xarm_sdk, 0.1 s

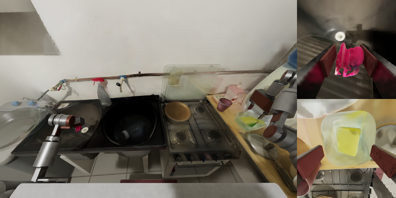R 537 -763 198, 0 -13 -99, -100 -2 0, 83. L 552 591 26, 47 18 -87, 35 -94 0, 40. Base. Camera 60 -1 753, 75 0 -66, 0 -100 0
right.set_servo_cartesian([536.5, -762.5, 198.2, 180.0, -7.7, -88.7])
right.set_gripper_position(842)
left.set_servo_cartesian([551.6, 591.0, 26.2, -179.9, -29.9, 20.6])
left.set_gripper_position(404)
base.move(0.0, 0.0, 0.0)

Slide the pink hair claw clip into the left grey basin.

right.set_servo_cartesian([534.4, -763.4, 191.5, 179.6, -7.9, -88.6])
right.set_gripper_position(850)
left.set_servo_cartesian([556.6, 593.7, 16.6, -179.5, -29.1, 20.5])
left.set_gripper_position(348)
